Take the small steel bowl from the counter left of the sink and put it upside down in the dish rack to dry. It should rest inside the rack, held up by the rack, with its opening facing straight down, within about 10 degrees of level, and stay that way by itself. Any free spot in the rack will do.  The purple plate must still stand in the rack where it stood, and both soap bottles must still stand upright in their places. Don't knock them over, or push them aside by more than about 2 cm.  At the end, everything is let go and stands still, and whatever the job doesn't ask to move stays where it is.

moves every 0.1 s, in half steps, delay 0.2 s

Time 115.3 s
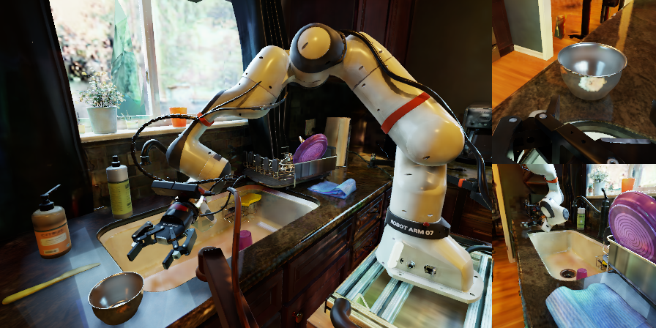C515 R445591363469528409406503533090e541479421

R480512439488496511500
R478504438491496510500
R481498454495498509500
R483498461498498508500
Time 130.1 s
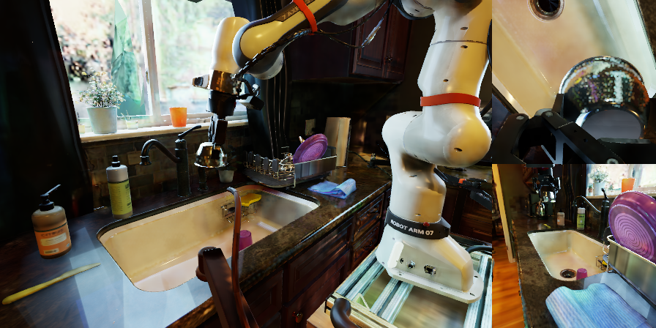C515 R480540426481598497512499401082e603441399

R616468663501594496490
R613474664499594496490
R611478666500596494490
R608480667500596494490
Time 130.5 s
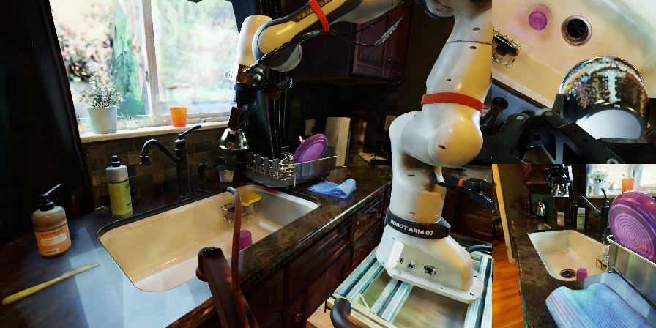C515 R495534451481598505466499406082e612441398

R604480668500596494490
R599478670500596494490
R595484675501596492490
R593490681499596491490
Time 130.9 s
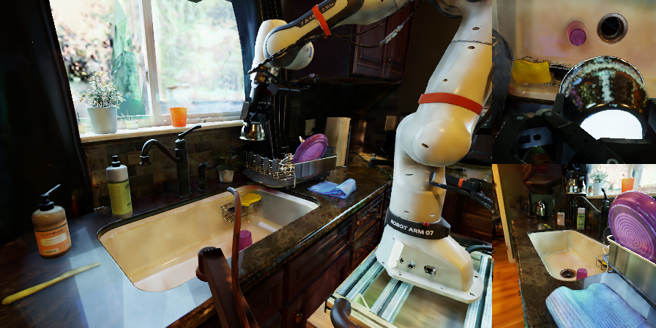C515 R511531476484598512428497431082e612441397

R590498684499594491490
R590504686499594489490
R589510688497592489490
R589512688497592489490
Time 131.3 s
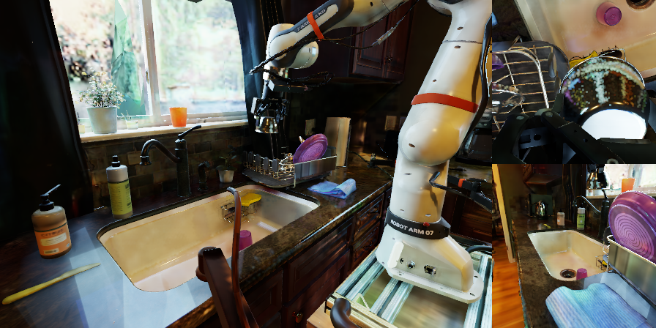C515 R525530502490598517405495470082e606441401

R587518689497590489490
R585520689497590491490
R579526687496590492490
R576530688496588494490
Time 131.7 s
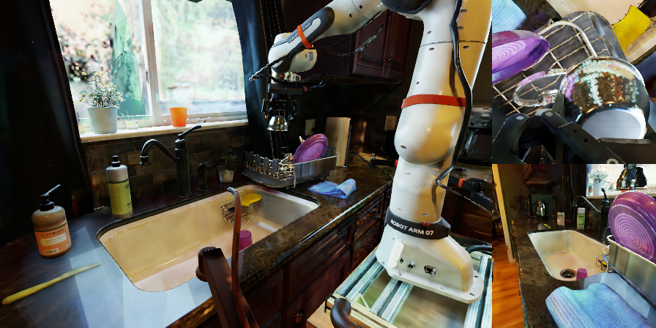C515 R539531528499598519401497513082e595444413

R574532689496588494490
R574532689494586494490
R568530681496582492490
R562528673496578492490
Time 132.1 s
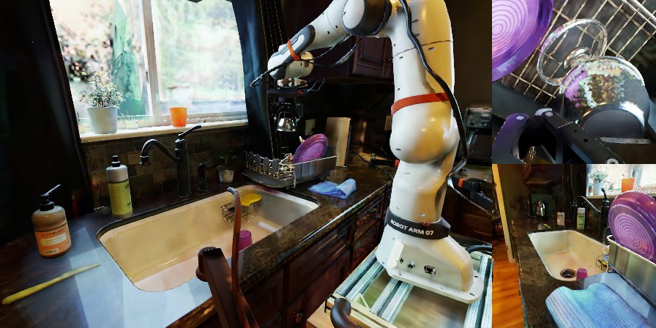C515 R552536554506599516415497552082e584453431

R544524640496562492490
R530518610498548493490
R511508571499532491490
R498498539499520491490
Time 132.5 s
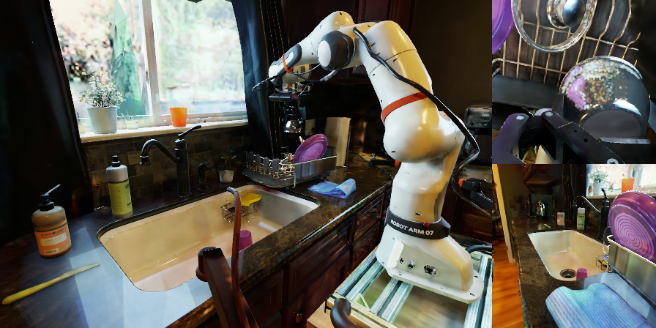C515 R562540575510599511435498576082e578467448

R493492517498514493490
R494488506499510496490
R499488502499510496490
R503492499499510496490
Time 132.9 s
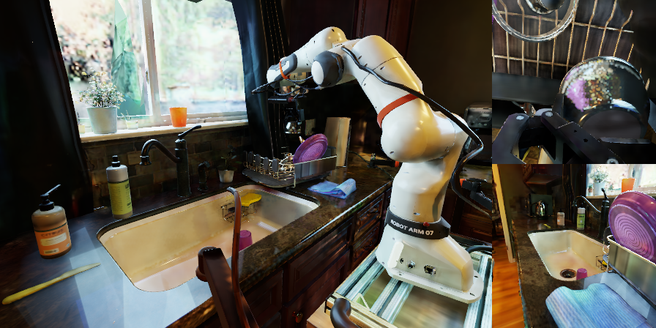C515 R561541580512599511439499579082e577475455

R502494501499508496490
hold
hold
hold
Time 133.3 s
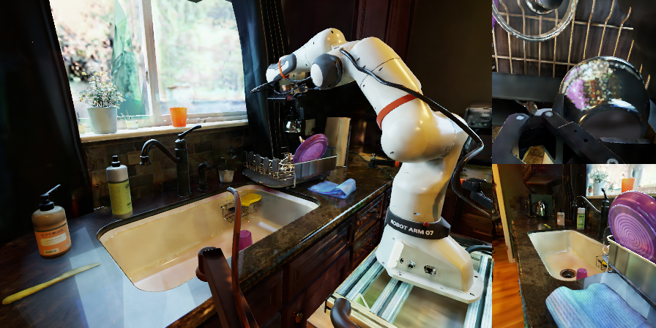C515 R562540580514599510442500581082e577476456

hold
hold
hold
hold
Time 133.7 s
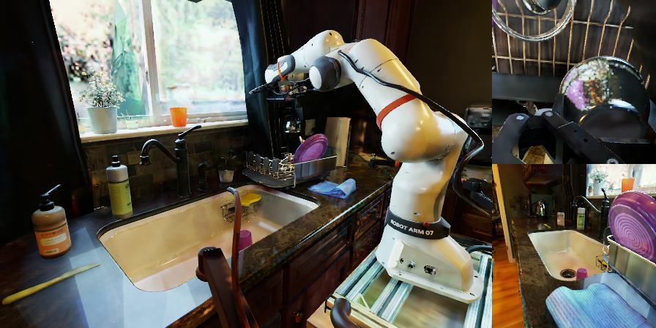C515 R562540581515598510442500582082e576477457

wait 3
R508520494499504502490
R515540492499510502490
R519568493499510502490
R516588497502510501490
R511576499502506501490
R506580500
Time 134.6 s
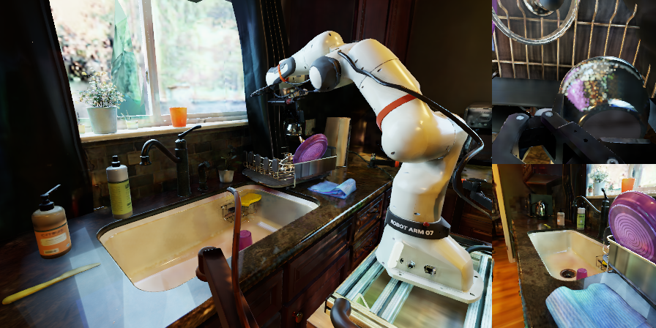C515 R564547580515599508446501584082e576477457

R501584503
R501568503
R501576503
R501580504
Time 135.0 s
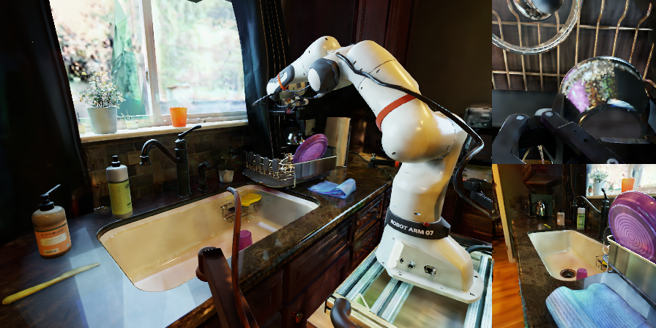C515 R565559579515599507447502585082e575479457

R501568504
R501566504
R501560504
R499554504
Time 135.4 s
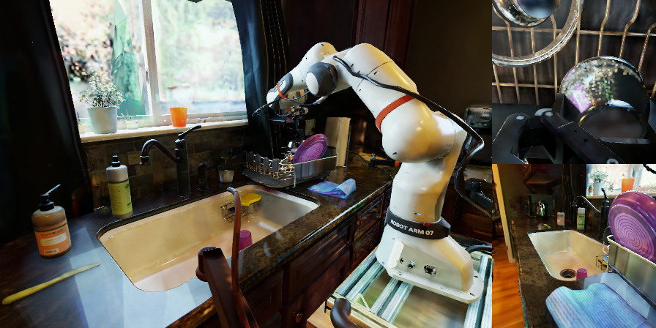C515 R565569579515599507448502585082e574481458

R499546504
R499540504
R499534504
R497530503
